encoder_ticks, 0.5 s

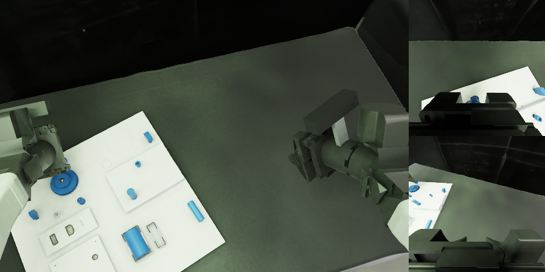R joints -13 73 49 -21 -25 -23, 331 -268 134, 72 27 -64, 35 -94 0, 48. L joints -3 117 86 -23 0 0, 487 226 56, 59 -2 -81, -5 -100 0, 12. Camera 140 -7 754, 41 -12 -90, -29 -96 0
1900,2876,2605,1805,1763,1791,48,2015,3378,3024,1787,2047,2046,12

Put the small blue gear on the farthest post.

1900,2876,2605,1805,1763,1791,47,2029,3349,2985,1829,2054,2046,0
